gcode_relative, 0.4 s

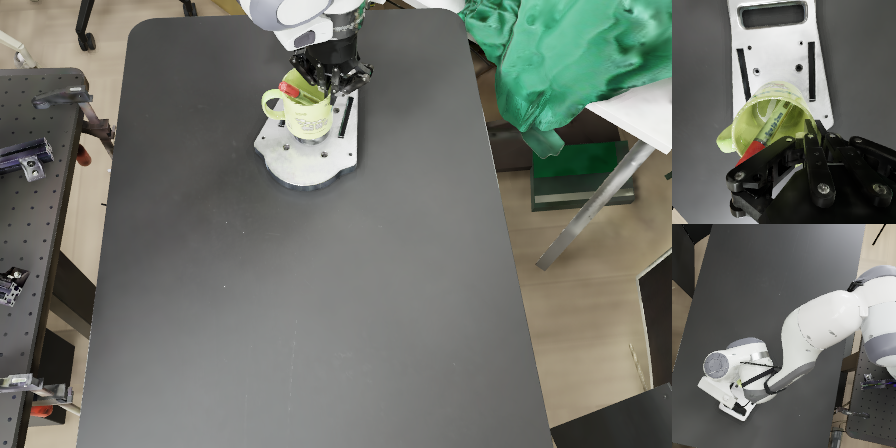R 612 169 133, -1 0 -100, 94 -35 -1, 6. Camera 577 -449 910, 3 44 -90, 100 -6 1

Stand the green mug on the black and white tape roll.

G91 G1 X-0.4 Y0.2 Z-6.3 A0.0 B0.3 C0.2 S27.4
